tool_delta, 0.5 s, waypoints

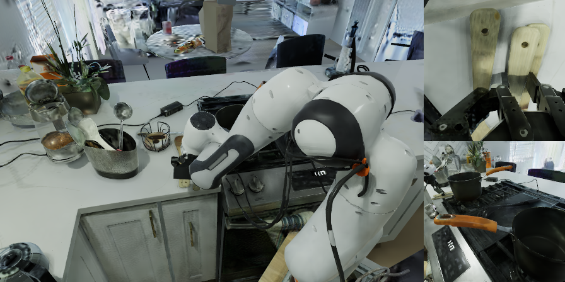R -98 741 733, -21 92 33, -98 -20 -6, 25. Camera 758, 0 63 78, 100 0 0

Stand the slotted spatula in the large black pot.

R503497498501500500475
